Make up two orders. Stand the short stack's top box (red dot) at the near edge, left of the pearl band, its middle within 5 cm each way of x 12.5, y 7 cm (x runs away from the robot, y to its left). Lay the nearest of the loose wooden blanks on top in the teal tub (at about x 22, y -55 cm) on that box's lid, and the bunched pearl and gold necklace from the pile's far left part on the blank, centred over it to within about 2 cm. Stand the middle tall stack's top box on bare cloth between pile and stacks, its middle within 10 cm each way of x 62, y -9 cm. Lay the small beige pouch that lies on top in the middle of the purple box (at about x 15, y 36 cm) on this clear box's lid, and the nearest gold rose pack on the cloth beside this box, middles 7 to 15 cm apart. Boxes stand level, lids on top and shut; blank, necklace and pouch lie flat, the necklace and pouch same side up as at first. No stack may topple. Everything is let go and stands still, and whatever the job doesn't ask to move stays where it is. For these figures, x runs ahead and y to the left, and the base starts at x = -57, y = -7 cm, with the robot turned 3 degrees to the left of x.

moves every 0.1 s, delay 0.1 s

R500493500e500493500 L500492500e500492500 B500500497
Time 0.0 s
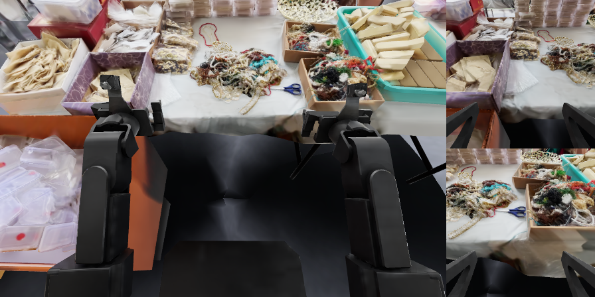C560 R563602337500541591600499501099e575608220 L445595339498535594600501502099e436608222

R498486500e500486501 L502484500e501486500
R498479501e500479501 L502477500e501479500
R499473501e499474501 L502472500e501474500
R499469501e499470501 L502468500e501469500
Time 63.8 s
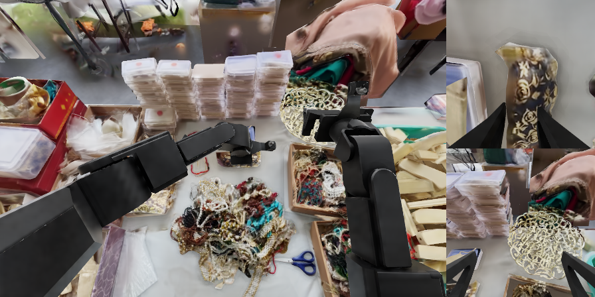C560 R566598333500541591600500500099e581604217 L517655329513597521502521402034e446581284

R512501494496495498491 L500499500500500500533
R523502489493489497491 L500499499500500500533
R543500485492488493495 L500484499500500500529
R548501483490487492500 L500469499500500499510
R544506480489486492500 L503453502501501497500
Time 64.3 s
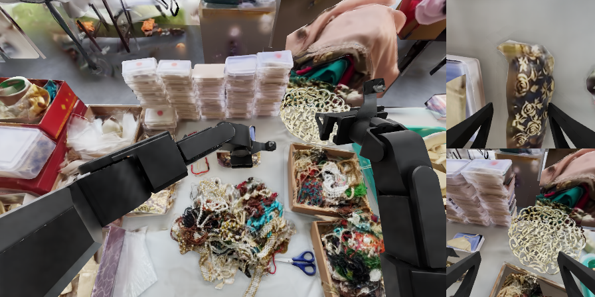C560 R574597328482551584598498522090e597598215 L518651327512597520502520402065e445580285

R545510479488486492500 L496447506
R546514479486487492500 L478451513504500501526
R548513480486487492500 L465454520505500503526
R547512481487487493500 L447466523503498505515
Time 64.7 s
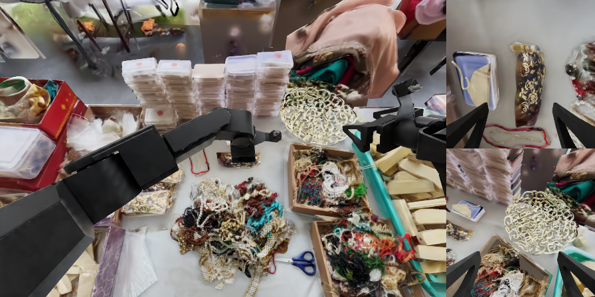C560 R590598320467566567587494548090e621581214 L510635329509598520501520402089e436577285

R549513481486488492500 L440474525503498506500
R548514480486488493500 L437477524504498508500
R547513480486487493500 L438477523503498508500
R547513480485487494500 L440476523503498507500
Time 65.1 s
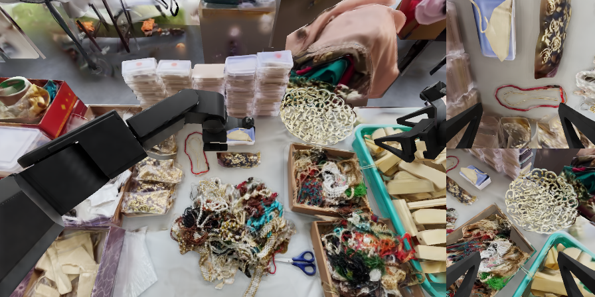C560 R604600314461577550575495566090e634565215 L489629335499598521501521402089e424570286

R547511481486487494500 L439476524504498508500
R547507486488488493500 L440478523503498507500
R547505486488488494500 L443481523502498506500e471467503
R545505485488488495500 L448489525502498504500e478470505
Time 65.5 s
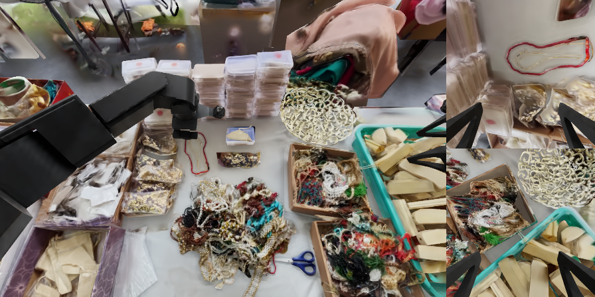C560 R618603305458587526556503583090e642550222 L469623343490597524500524403089e414562286

R548505485488489494500 L448498526502498505500
R547505485487489494500 L455506522500497504500
R546504486488489494500 L461508520499497503500
R546504485488489494500 L466505520500497502500
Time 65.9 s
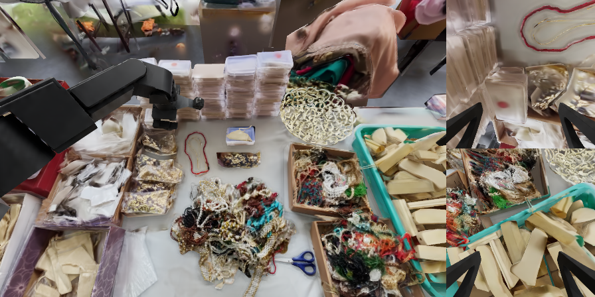C560 R633607299462592502536513592090e645539233 L455626351487596525499525403089e410556288

R548496481487488493500 L469501519501497501500
R545495480488486492500e498454534 L480499511
R539499478487485493500e494468532 L486497505
R528499482490487496500 L492495503
